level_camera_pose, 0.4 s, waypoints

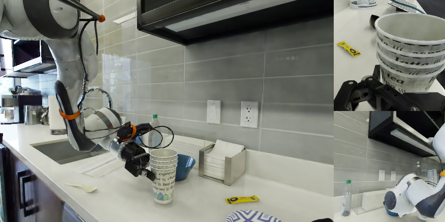R -10 249 578, 78 27 -57, -59 -2 -81, 78. Camera 341, 0 9 100, 100 -1 0
R497562395578527443441498419078

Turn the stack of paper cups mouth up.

R497565396578525443441499419078
